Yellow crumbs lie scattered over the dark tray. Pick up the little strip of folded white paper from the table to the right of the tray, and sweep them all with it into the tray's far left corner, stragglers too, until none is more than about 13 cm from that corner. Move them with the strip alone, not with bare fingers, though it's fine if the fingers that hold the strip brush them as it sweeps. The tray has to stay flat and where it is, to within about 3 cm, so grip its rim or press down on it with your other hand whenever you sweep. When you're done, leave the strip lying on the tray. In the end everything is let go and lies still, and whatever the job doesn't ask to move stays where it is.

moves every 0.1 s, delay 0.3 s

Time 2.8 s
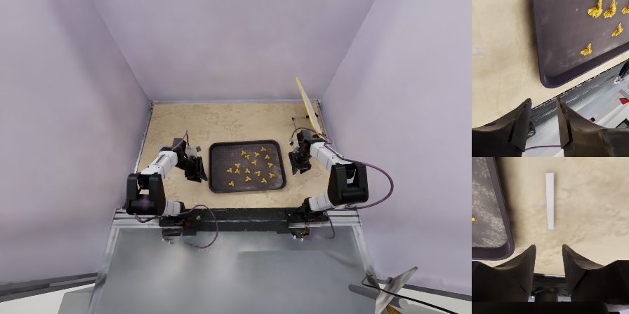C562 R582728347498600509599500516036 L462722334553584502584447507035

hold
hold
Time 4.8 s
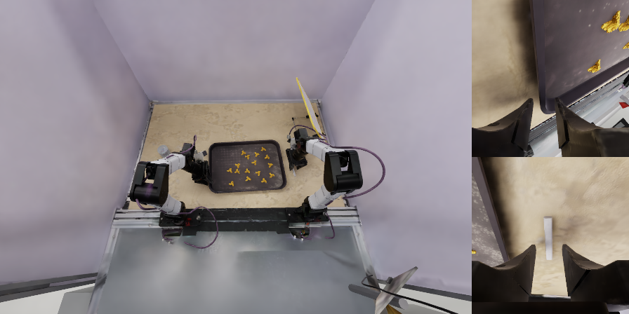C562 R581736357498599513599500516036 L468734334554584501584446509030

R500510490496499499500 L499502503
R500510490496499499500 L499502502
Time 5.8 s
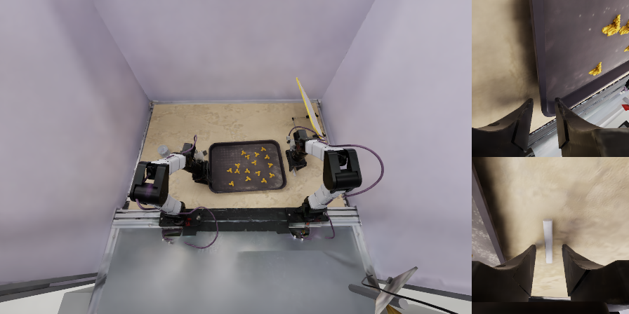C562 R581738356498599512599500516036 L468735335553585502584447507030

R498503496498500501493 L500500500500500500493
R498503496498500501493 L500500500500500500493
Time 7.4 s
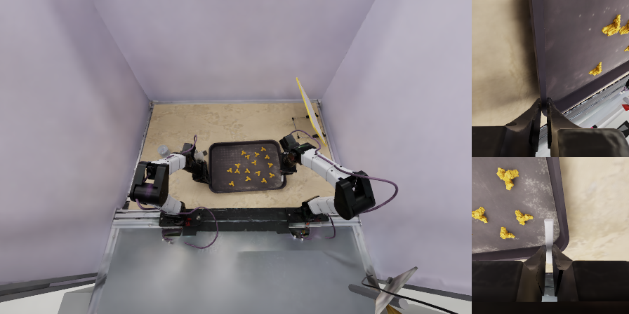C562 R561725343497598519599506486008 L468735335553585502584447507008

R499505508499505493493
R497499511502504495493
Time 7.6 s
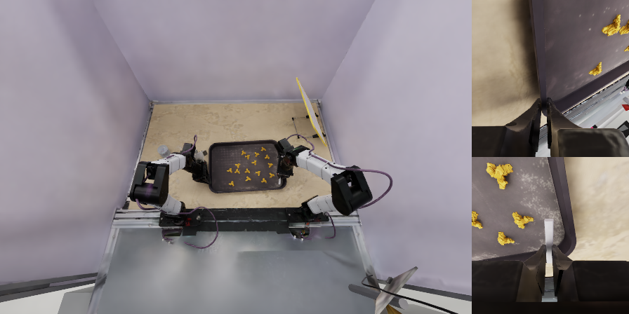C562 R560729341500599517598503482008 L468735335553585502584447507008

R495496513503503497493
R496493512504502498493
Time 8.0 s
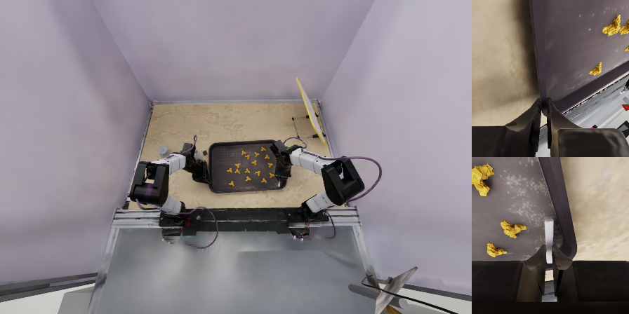C562 R561735340508599509598494479008 L468735335553585502584447507008

R496491511505502500493
R496491511505502500493
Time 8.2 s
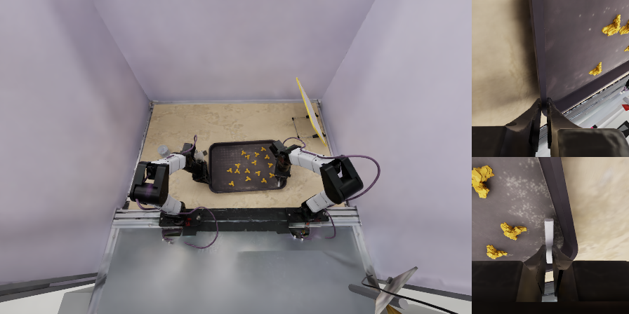C562 R561735340509599508598493479008 L468735335553585502584447507008

R496491511505502500493
R497492510504502500493
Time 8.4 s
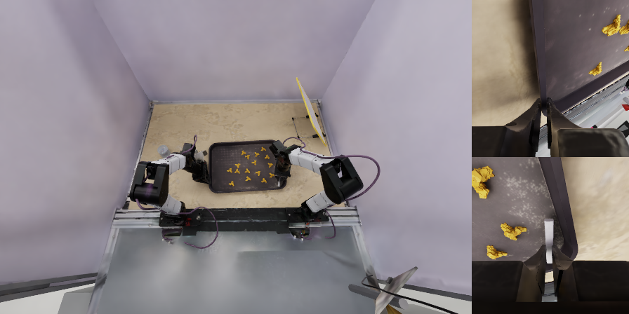C562 R561735340509599509598493479008 L468735335553585502584447507008

R498494506503502500493
R500496502
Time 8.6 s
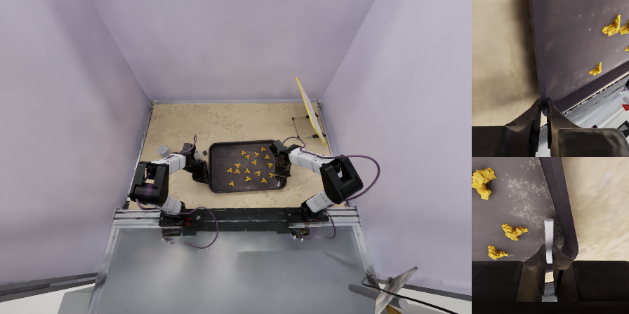C562 R561735340509599509597493479008 L468735335553585502584447507008

R501498499
R501498499
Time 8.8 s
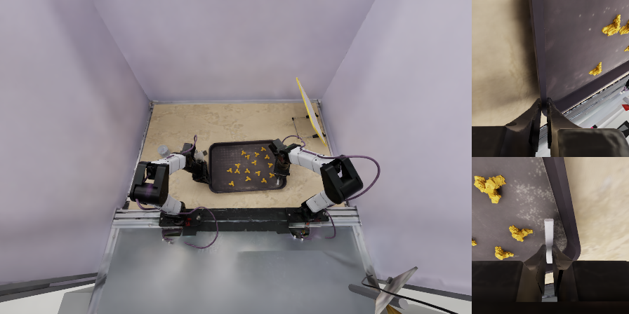C562 R560734343509599512597494478008 L468735335553585502584447507008

R501498499
R500498499
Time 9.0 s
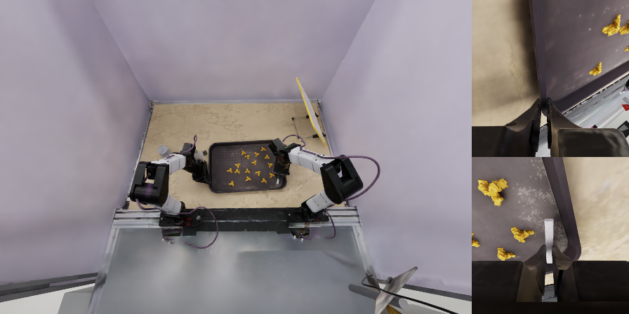C562 R560733343510599513597494476008 L468735335553585502584447507008

hold
hold
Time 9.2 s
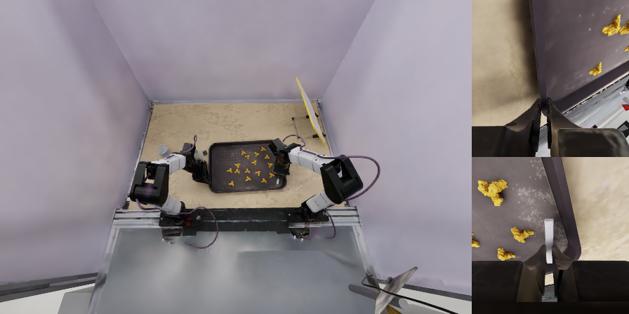C562 R560733343510599513597494476008 L468735335553585502584447507008

hold
hold
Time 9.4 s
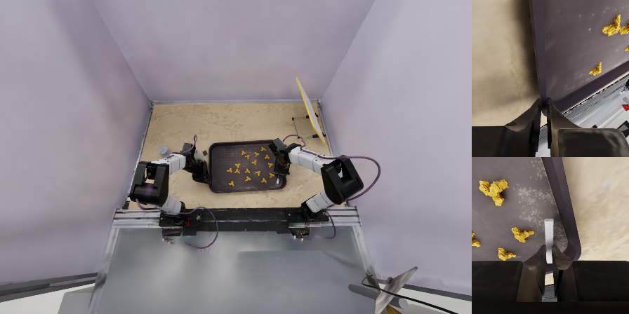C562 R560733343509599513597494476008 L468735335553585502584447507008

hold
R500505500497498497493
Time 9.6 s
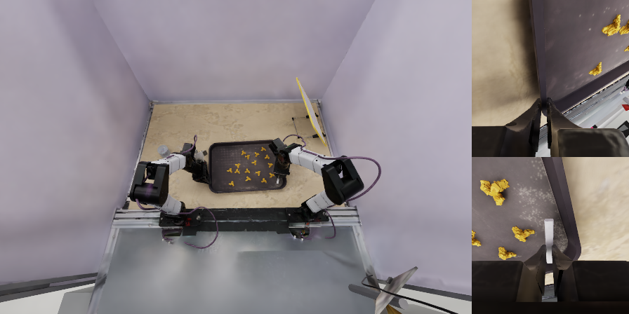C562 R560733343509599513597494476008 L468735335553585502584447507008

R500509500495497495493
R500509500496497495493
R502509499496498496493
R503506498498499497493
R503505499
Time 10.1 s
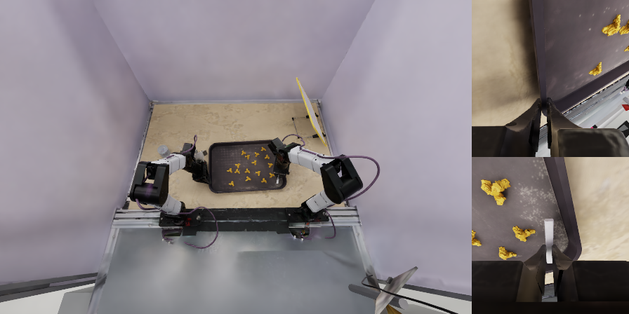C562 R559733343511599512597492477008 L468735335553585502584447507008

R503505499
R502505499
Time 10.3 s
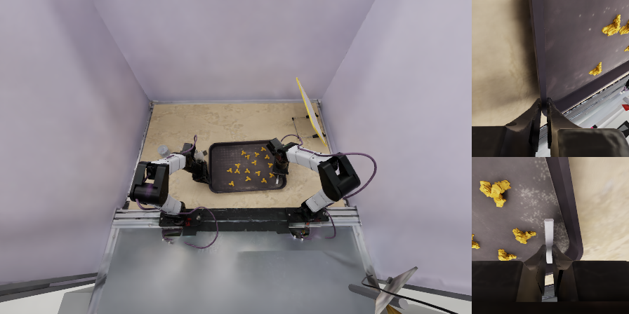C562 R559734343512599511597491478008 L468735335553585502584447507008

R499509498497501497493
R496513498496503495493
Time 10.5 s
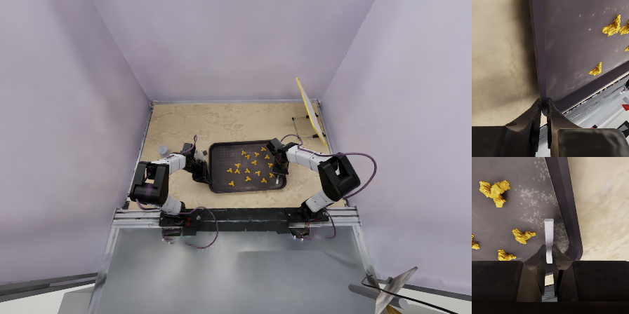C562 R559734343512599511597491478008 L468735335553585502584447507008

R481510496496505497493
R468505495497507500493
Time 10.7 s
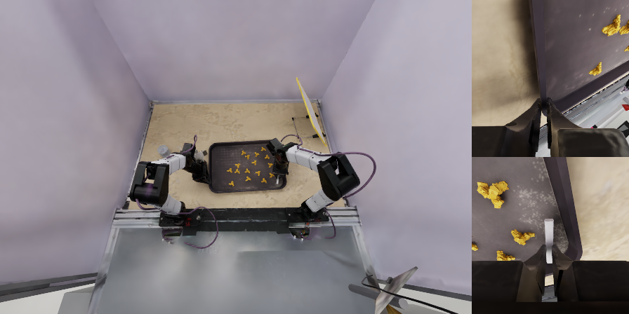C562 R559735343513599510597490478008 L468735335553585502584447507008

R459502494498508501493
R456502495498509502493
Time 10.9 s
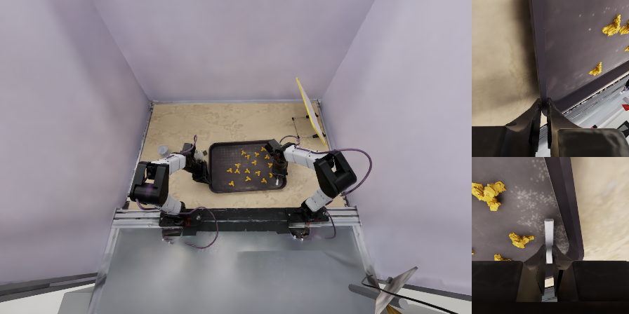C562 R559737343516598508597486478008 L468735335553585502584447507008

R456502497498511502493
R457502497498511503493
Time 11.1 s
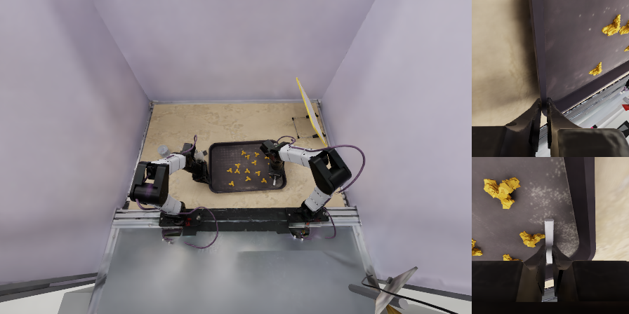C562 R554737342517598507596485478008 L468735335553585502584447507008

R458502498498512503493
R458503499498512503493
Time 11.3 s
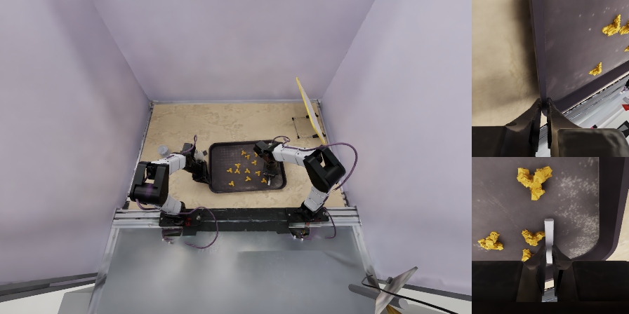C562 R549737342517598508596485477008 L468735335553585502584447507008

R458503502498513503493
R459504503498514503493
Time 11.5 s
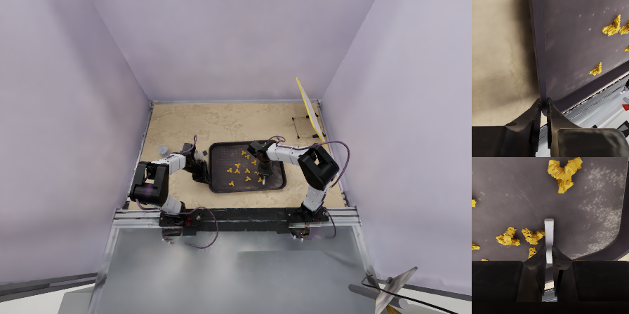C562 R542737343517598507596486474008 L468735335553585502584447507008

R461504506498515503493
R462505507498516503493
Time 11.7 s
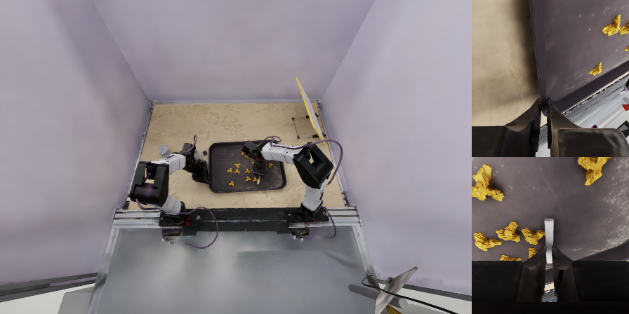C562 R533737344515599507594488470008 L468735335553585502584447507008

R463505510498517503493
R464505512498517503493
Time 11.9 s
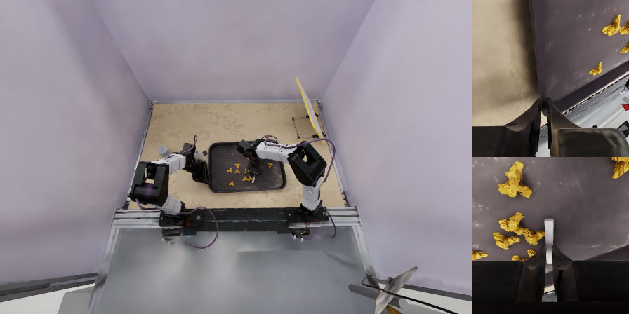C562 R527737345514599507593489465008 L468735335553585502584447507008

R468505518498519503493
R472506522498521503493
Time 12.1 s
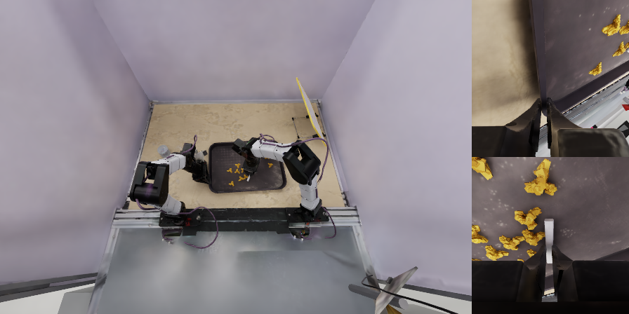C562 R521737348513599507591491459008 L468735335553585502584447507008

R475506525498521502493
R477506526498522502493
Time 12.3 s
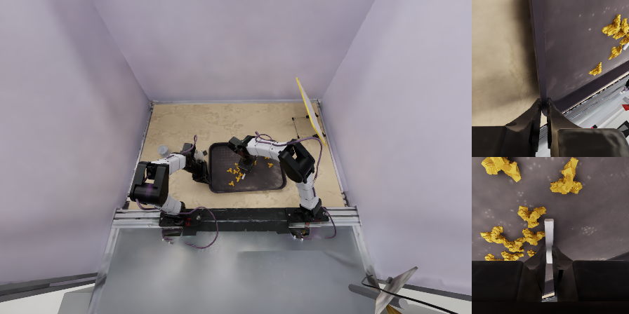C562 R515737351512599507588493453008 L468735335553585502584447507008

R481507529499522500493
R486507532499523499493
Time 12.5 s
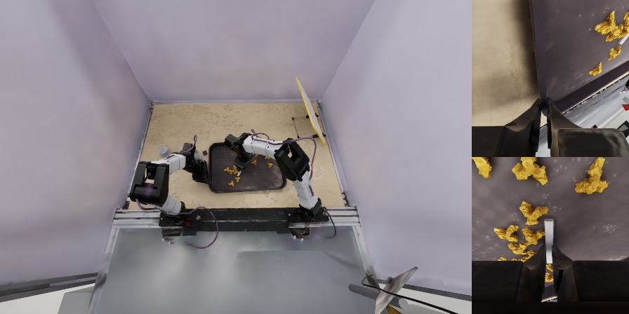C562 R509737355511599507584495446008 L468735335553585502584447507008

R490507534499523499493
R494508535500523499493
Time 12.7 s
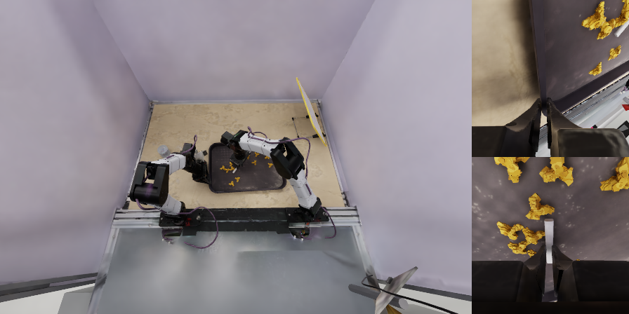C562 R504737359509599508580497440008 L468735335553585502584447507008

R497508532500521499493
R498508530501518500493
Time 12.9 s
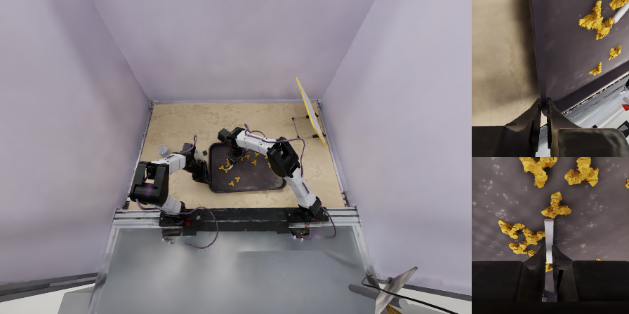C562 R499737364508599508574499433008 L468735335553585502584447507008

R502509523500514499493
R506509517499511498493
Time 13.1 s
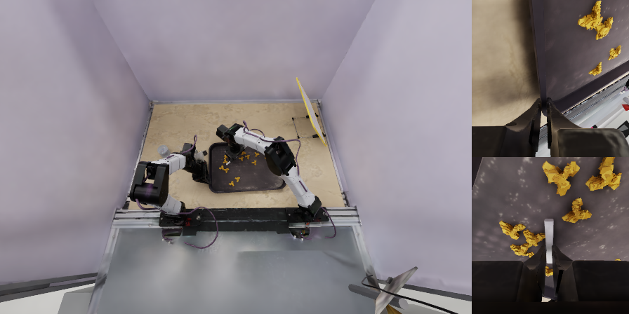C562 R496737370508599508567501426008 L468735335553585502584447507008

R504500507498507498493
R500490500498503499493
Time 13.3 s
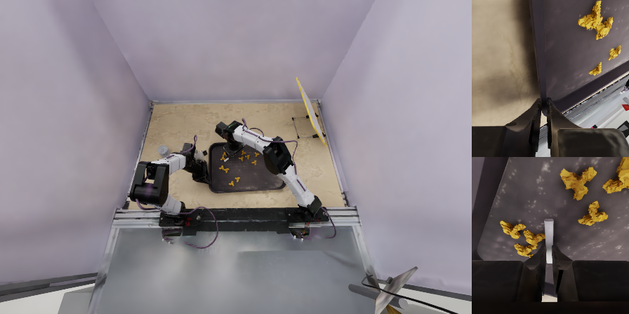C562 R494737374507599509562503422008 L468735335553585502584447507008

R505472492500499504493
R511456488503495509493
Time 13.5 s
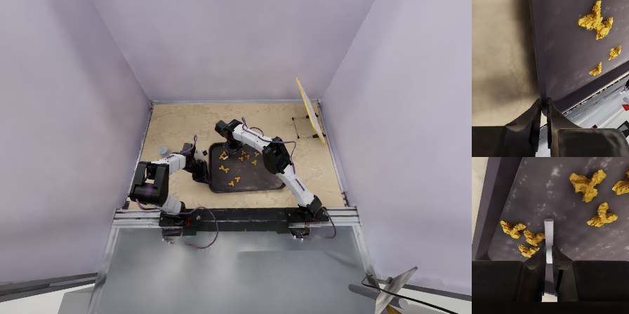C562 R493737376507599509559504419008 L468735335553585502584447507008

R532454489505483507493
R542446500510471509493
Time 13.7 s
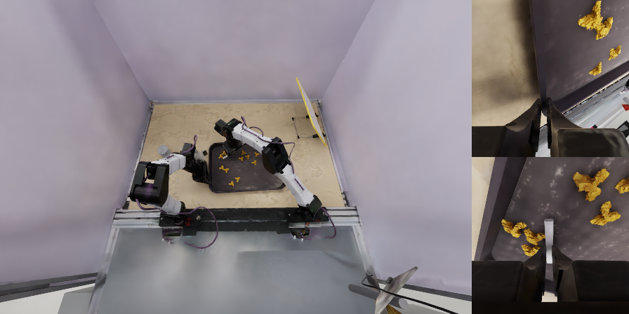C562 R493736377507599509558504419008 L468735335553585502584447507008

R552456513512463507493
R564475520512460503493
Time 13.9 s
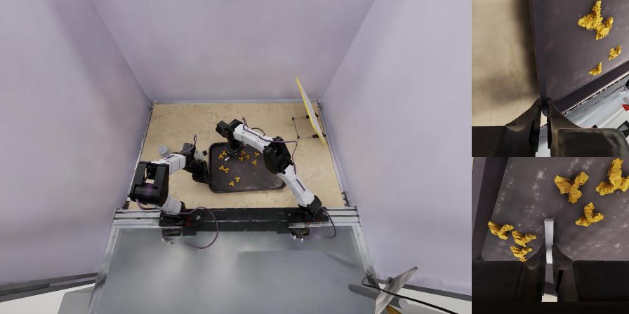C562 R497735372509599507560500420008 L468735335553585502584447507008

R569490522511458500493
R570496519510455498493
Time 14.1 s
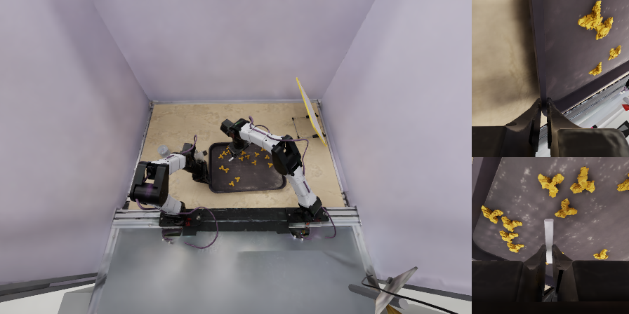C562 R503727371504599511570505429008 L468735335553585502584447507008

R567492519511454499493
R565488520513453500493
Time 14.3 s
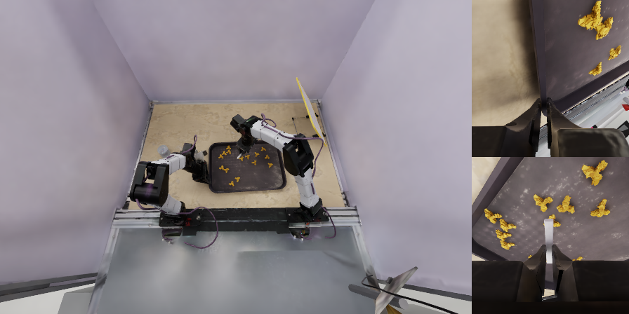C562 R514724373502599515580508441008 L468735335553585502584447507008

R563489520513456501493
R563492520513460500493
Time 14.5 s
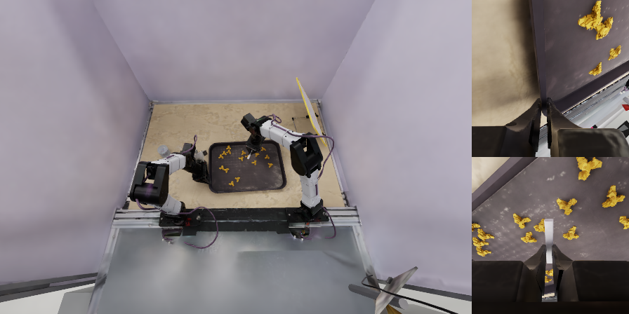C562 R523725375502599516588506452008 L468735335553585502584447507008

R548505515509470500493
R535516509506478500493
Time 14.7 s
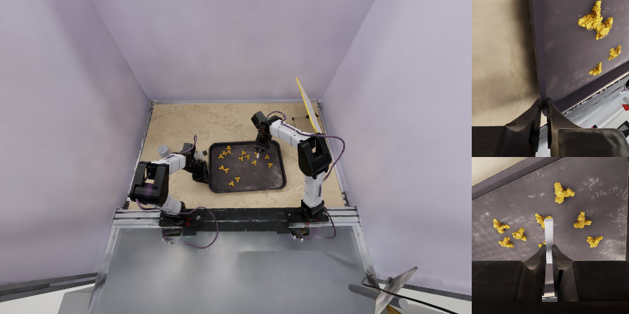C562 R537725377499598519597506475008 L468735335553585502584447507008

R516519503500487498493
R504517499496493497493
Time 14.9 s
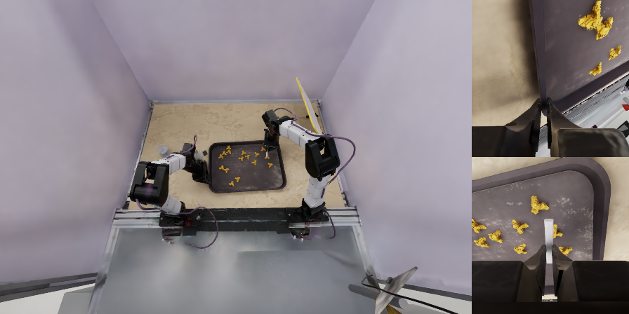C562 R545724379497598522599506487008 L468735335553585502584447507008

R499513502496497497493
R497513503495499497493
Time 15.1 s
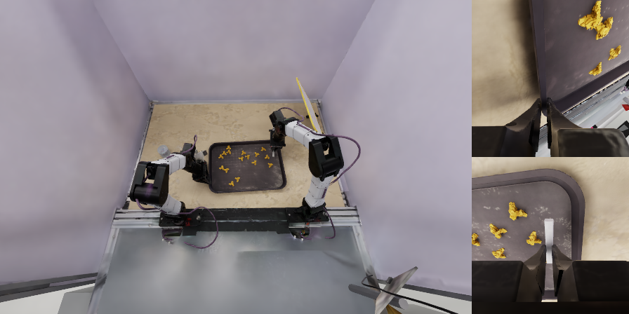C562 R555728380497597523600503498008 L468735335553585502584447507008

R496509503497499498493
R496505504
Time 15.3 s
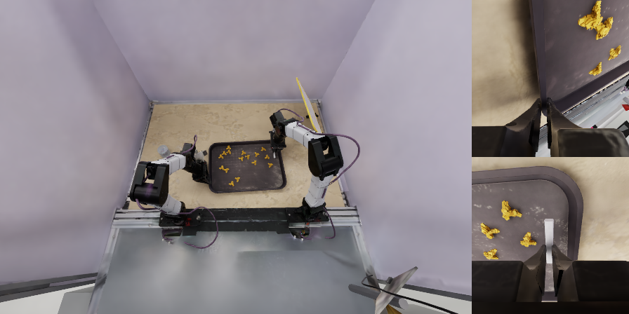C562 R555730380498598521600502501008 L468735335553585502584447507008

R497502503
R498501503
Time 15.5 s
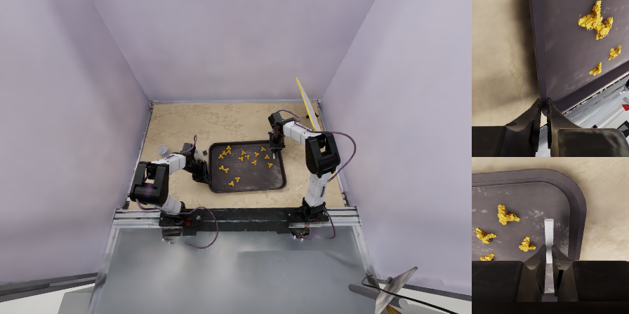C562 R555732380500598518600500501008 L468735335553585502584447507008

R498500503
R498500502
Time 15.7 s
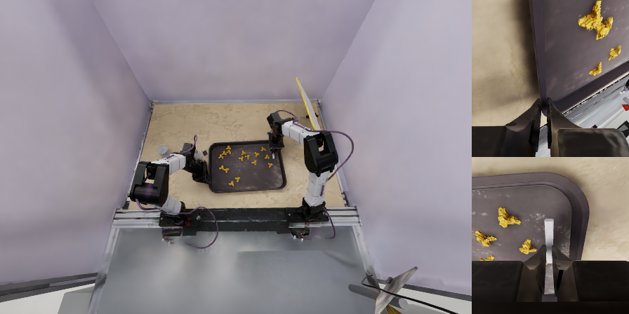C562 R555733381501599517600499502008 L468735335553585502584447507008

R498500502
R498500502
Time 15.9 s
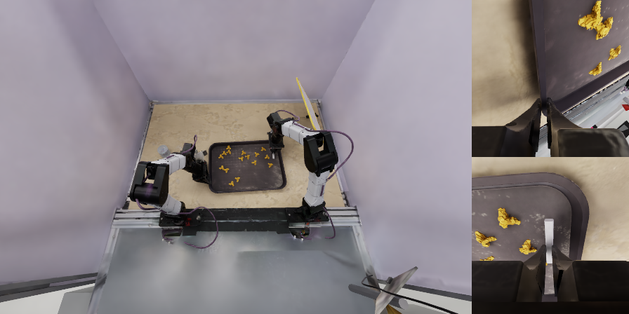C562 R555733381501599517600499502008 L468735335553585502584447507008

R498500502
hold
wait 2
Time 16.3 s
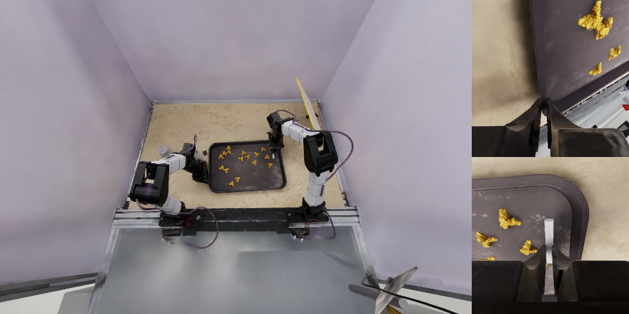C562 R555733381501599517600499502008 L468735335553585502584447507008

R499504498497500498493
R499509496494501496493
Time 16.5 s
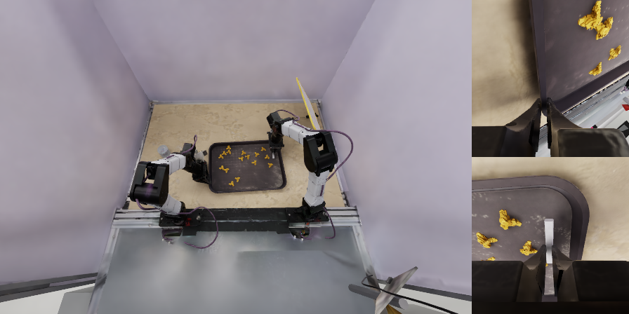C562 R554733381501599517600499502008 L468735335553585502584447507008

R498514496492502495493
R498516495492504494493
R487511496494506496493
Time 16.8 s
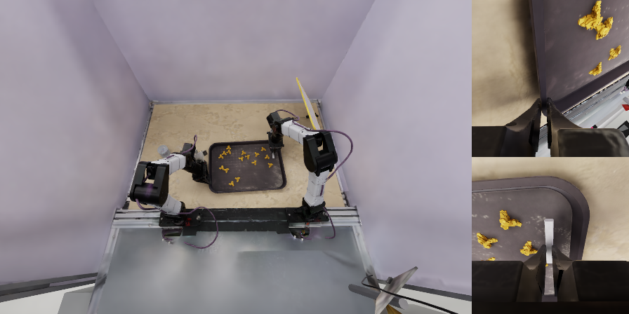C562 R554733382501599516600499502008 L468735335553585502584447507008

R476504497497507498493
R465502496498506500493
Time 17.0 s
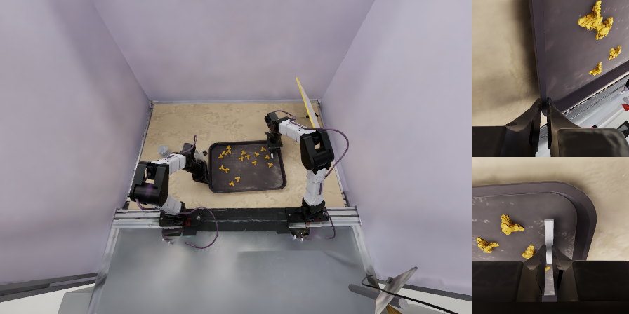C562 R553736381503599513600497503008 L468735335553585502584447507008

R459503494497506502493
R460503494497506502493
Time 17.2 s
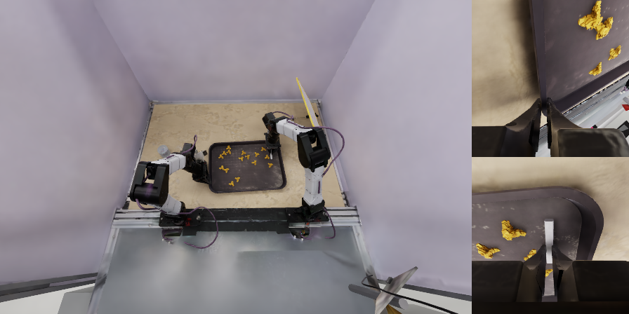C562 R551737382505599510600495501008 L468735335553585502584447507008

R462503495497507502493
R463503495497507502493
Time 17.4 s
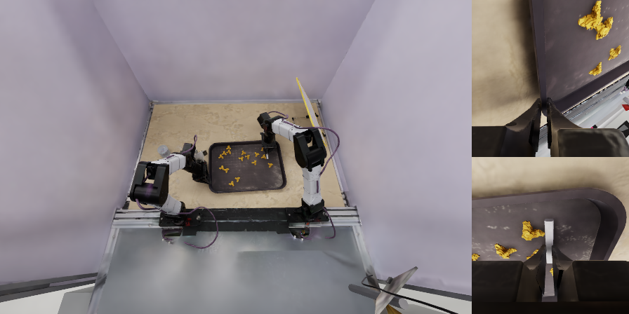C562 R545737382505599510600495500008 L468735335553585502584447507008

R462503495497506502493
R462503494497505502493
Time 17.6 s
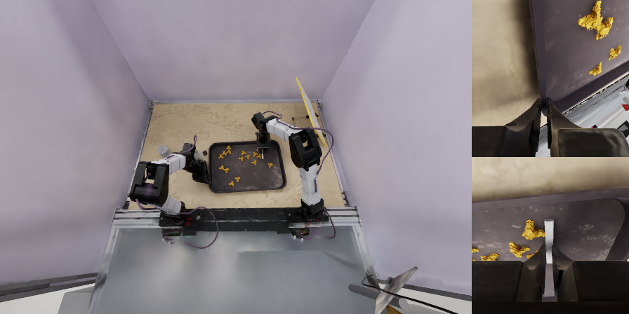C562 R538737382504599511600496500008 L468735335553585502584447507008

R462503494497505501493
R463503493496505501493
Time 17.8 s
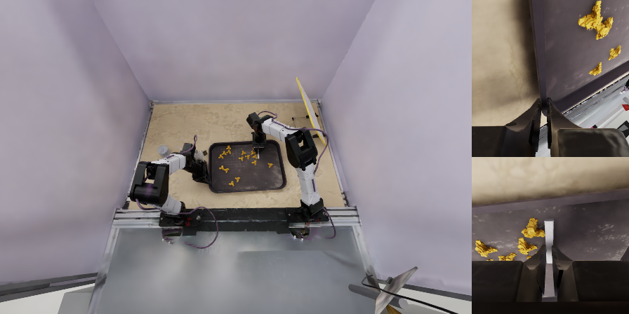C562 R532737382504599511600497498008 L468735335553585502584447507008

R463504493496504501493
R464504492496504501493
